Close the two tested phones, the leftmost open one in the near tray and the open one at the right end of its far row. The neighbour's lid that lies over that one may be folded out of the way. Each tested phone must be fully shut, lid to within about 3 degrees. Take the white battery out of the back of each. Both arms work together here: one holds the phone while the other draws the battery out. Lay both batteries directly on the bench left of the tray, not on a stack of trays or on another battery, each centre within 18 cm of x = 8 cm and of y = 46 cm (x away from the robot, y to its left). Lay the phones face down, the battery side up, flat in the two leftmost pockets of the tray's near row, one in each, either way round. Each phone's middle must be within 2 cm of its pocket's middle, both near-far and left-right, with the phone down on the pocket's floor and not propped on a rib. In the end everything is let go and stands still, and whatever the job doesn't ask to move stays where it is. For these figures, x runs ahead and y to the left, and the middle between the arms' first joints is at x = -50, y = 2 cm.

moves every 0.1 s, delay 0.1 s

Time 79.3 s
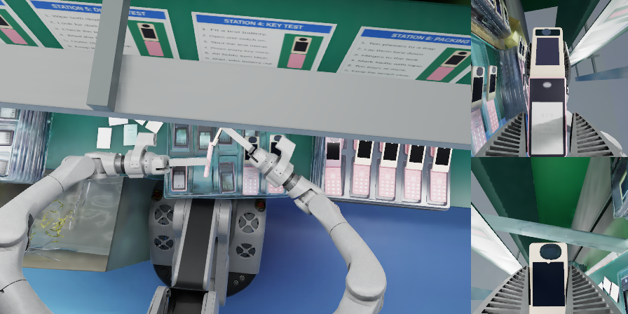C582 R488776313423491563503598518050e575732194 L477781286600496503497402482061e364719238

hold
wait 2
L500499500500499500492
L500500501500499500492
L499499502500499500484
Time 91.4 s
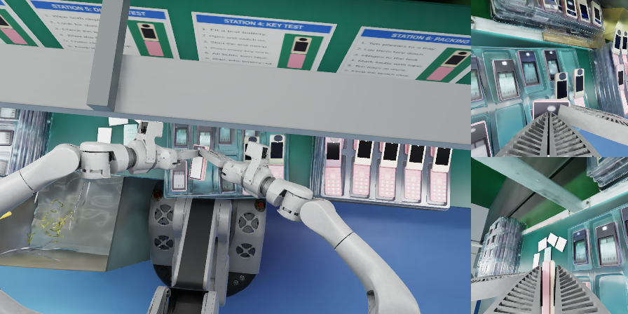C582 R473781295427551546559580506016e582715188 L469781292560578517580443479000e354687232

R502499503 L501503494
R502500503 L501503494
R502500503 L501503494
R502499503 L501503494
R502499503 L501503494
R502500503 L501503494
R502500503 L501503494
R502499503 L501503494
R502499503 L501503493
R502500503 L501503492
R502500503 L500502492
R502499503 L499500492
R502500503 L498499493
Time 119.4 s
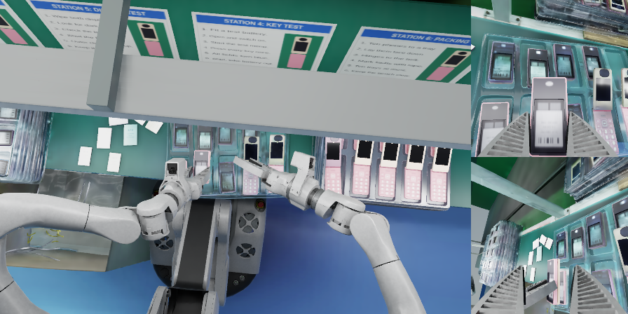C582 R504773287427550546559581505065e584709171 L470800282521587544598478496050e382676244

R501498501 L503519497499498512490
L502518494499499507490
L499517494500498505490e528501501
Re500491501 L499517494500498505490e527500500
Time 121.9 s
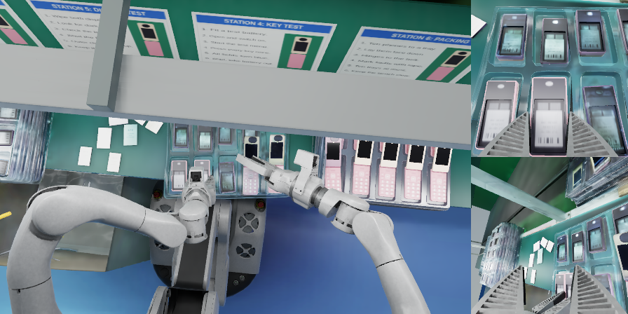C582 R505772288427550547559581506065e585703172 L469819277498591542600501503050e413681247

L502507501
L502504501
L501504500
L501505500
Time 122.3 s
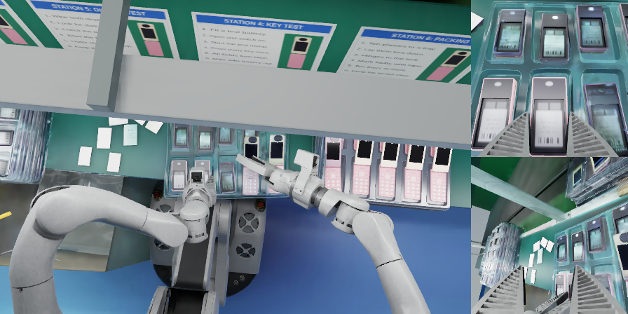C582 R505772288427550547559581506065e585703172 L469821277498591542600501503050e413683247

L501506500
L501506501
L501503501
hold
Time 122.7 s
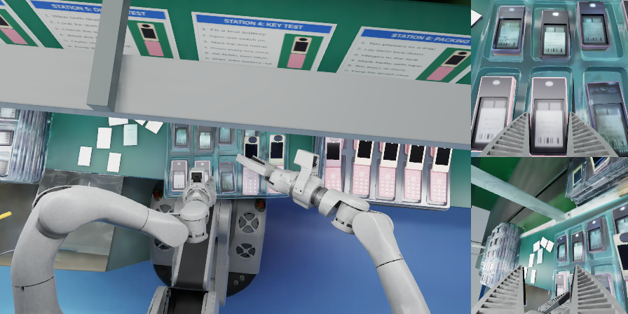C582 R505772288427550547559581506065e585703172 L469823277497591542600501503050e414684247

hold
hold
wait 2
L501501500499500500514
L500501500499500500505
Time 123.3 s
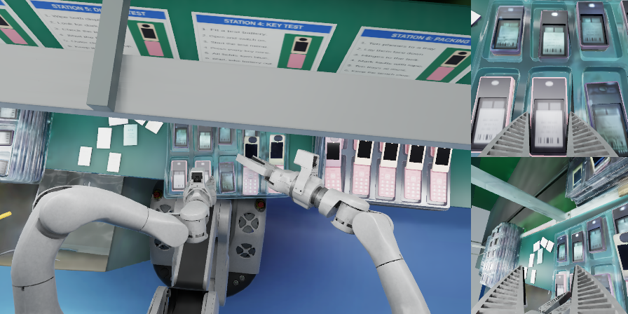C582 R505772288427550547559581506065e585703172 L470823277498591542600501503051e414684247

hold
L501500498
hold
hold
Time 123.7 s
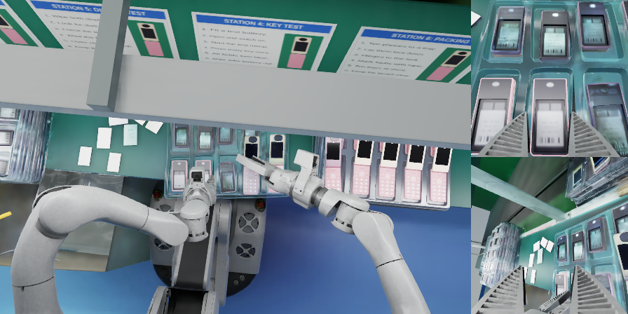C582 R505772288427550547559581506065e585703172 L470823277498591542600501503054e414684247

hold
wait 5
L500491501
L499483501
L493466507501502500500
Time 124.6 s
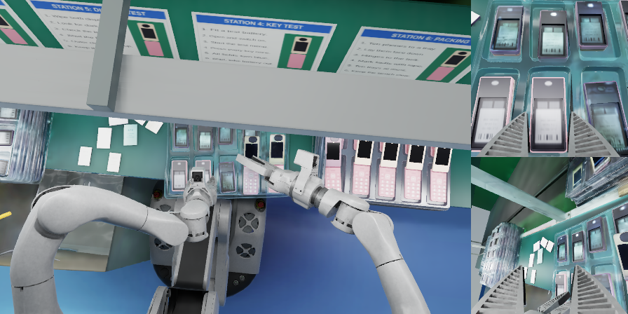C582 R505772288427550547559581506065e585703172 L470820277498591541600501502054e411680246

L489453512501505500500
L487446517501505500500
L487446517501505500500
L491466512
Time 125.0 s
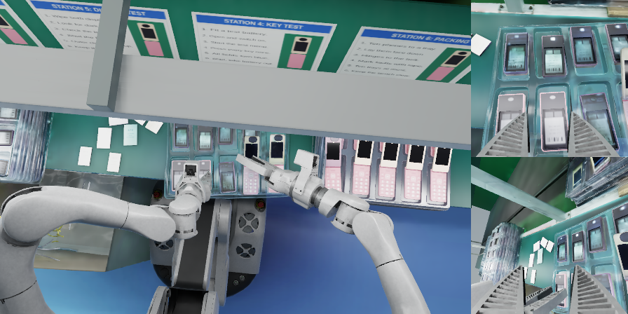C582 R505772288427550547559581506065e585703172 L466801281502591541600500495054e403669244

L495487507
L497499501
L498500500
L498500501
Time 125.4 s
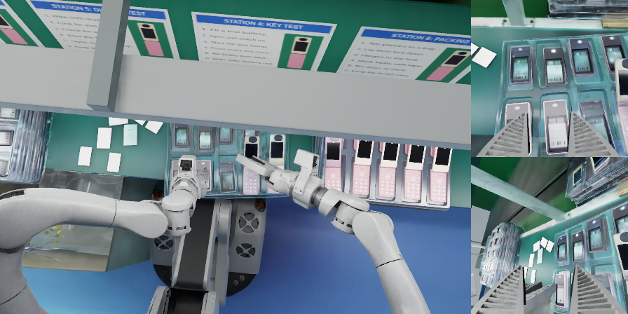C582 R505772288427550547559581506065e585703172 L466798282502591542600500494054e399665242

L498500501
L498500501
hold
hold
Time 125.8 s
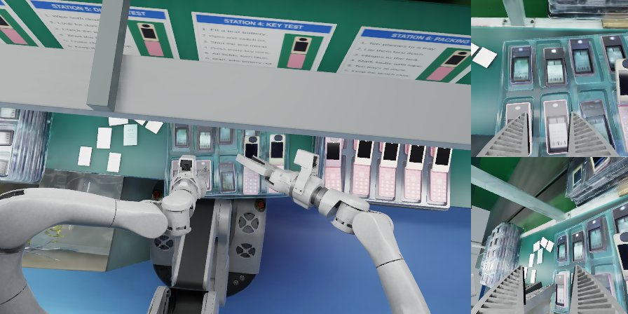C582 R505772288427550547559581506065e585703172 L466798282502591542600500494054e399664242

hold
hold
hold
hold
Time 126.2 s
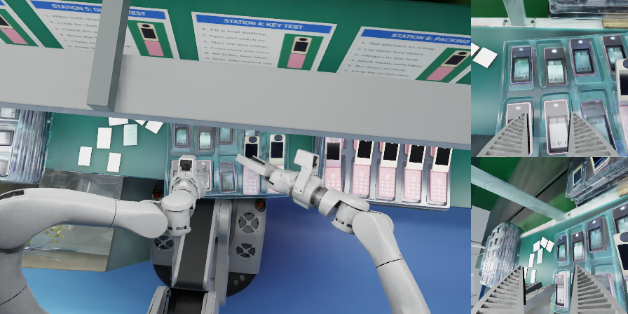C582 R505772288427550547559581506065e585703172 L465798282502591542600501494054e399664242

hold
hold
hold
hold
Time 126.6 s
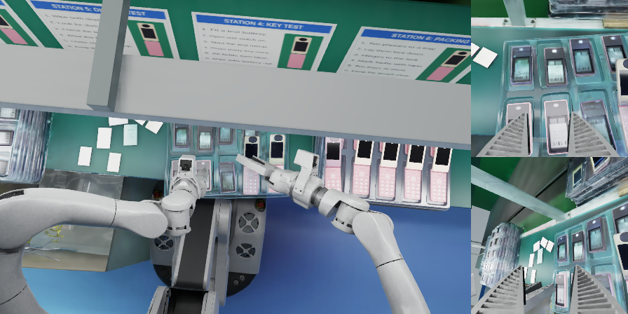C582 R505772288427550547559581506065e585703172 L465798282502591542600501494054e399664242

done
